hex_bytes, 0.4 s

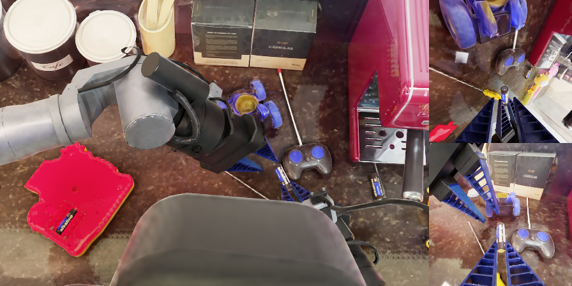R 126 862 236, -38 34 86, 91 0 41, 14. L 87 840 272, 65 76 -3, 72 -61 31, 31. Camera 931, 0 94 34, 100 0 0

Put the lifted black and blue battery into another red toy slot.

800800800800800800FFF7D88198AE80782681BB14
